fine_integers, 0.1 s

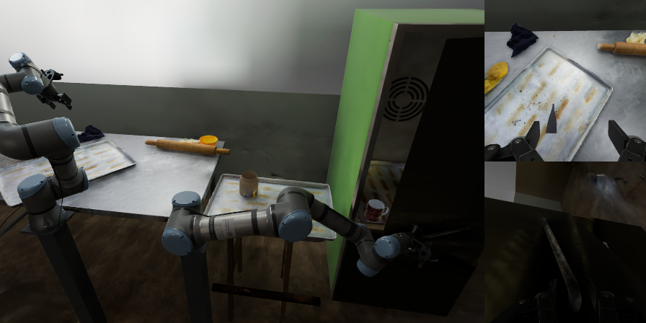R 119 -1330 39, 62 -69 -38, -36 17 -91, 46. L 377 409 433, 48 1 -88, 1 -100 0, 88. Camera -880 -711 965, 85 13 -52, 15 -99 0
11947,-133016,3877,-10183,21439,-15280,4581,37740,40860,43337,-30395,-120,-7805,8759

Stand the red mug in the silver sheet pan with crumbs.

11560,-132854,4168,-10178,21429,-15309,4557,37740,40859,43337,-30395,-120,-7805,8760
